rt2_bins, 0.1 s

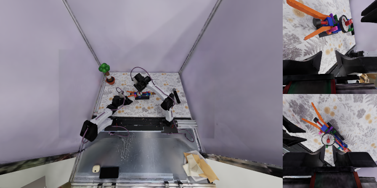R 315 17 201, 31 33 -89, 73 -68 0, 29. L 226 127 104, 63 -63 -45, -22 -70 67, 50. Camera -175 -4 972, 50 0 -87, 1 -100 0

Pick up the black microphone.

0 128 128 128 128 129 128 172 128 128 128 128 128 128 108
